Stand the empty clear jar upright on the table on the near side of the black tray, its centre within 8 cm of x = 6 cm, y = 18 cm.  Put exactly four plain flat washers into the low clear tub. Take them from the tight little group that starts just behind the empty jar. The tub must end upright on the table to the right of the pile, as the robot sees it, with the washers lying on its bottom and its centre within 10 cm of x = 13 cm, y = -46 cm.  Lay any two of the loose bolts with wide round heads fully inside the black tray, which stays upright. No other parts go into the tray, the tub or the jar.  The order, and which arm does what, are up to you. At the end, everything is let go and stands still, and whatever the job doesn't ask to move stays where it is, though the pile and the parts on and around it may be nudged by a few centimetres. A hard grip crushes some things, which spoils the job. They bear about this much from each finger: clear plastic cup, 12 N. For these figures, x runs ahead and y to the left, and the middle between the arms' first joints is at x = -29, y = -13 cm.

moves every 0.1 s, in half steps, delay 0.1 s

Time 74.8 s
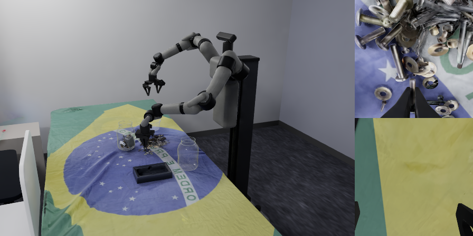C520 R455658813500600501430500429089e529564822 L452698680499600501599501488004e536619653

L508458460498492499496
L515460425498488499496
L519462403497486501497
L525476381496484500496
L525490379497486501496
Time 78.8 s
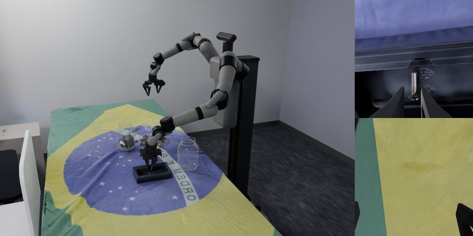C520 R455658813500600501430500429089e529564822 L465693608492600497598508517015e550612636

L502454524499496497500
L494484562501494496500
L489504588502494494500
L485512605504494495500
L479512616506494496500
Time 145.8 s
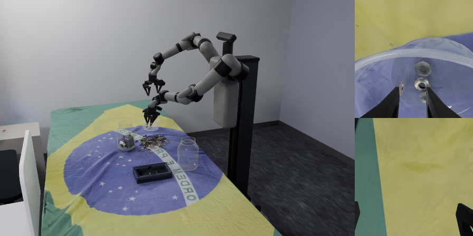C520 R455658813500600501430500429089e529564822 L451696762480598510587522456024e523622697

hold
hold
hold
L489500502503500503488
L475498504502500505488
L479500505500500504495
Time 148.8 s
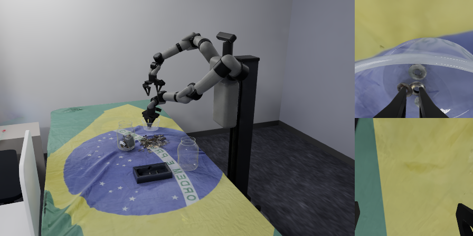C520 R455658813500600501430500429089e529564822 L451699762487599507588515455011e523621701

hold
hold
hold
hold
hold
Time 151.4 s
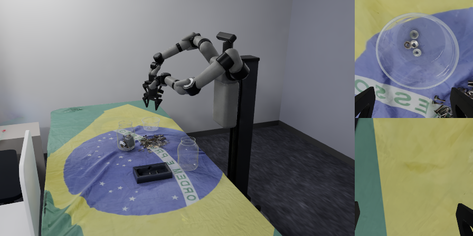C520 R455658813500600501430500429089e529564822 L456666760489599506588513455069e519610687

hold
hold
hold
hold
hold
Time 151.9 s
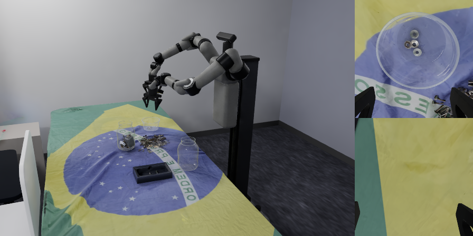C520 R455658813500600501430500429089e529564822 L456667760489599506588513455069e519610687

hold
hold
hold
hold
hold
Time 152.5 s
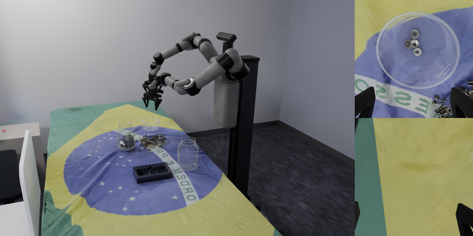C520 R455658813500600501430500429089e529564822 L456667760489599506588513455069e519610687

done
